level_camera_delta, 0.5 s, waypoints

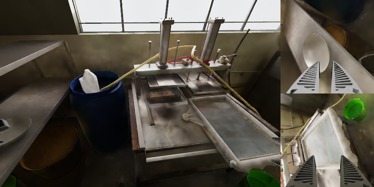R 568 470 240, 21 72 67, -20 70 -69, 80. L -747 544 340, -45 79 42, 56 62 -56, 39. Base. Camera 712, 0 59 81, 100 0 0

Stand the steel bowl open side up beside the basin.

done
